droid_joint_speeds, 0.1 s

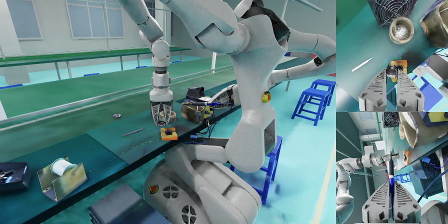R joints -154 -33 24 -152 112 -52 8, 94 42 160, 28 95 -16, -24 -9 -97, 14. L joints -76 49 156 -143 -138 46 31, 267 197 66, 0 -1 -100, -70 -72 1, 39. Camera -287 745 462, 62 -67 -40, -73 -69 1

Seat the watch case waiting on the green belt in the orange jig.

[0.00, 0.00, 0.00, 0.00, 0.00, 0.00, 0.00, 1.00, 0.12, 0.17, -0.08, -0.07, -0.05, 0.03, 0.21, 0.72]
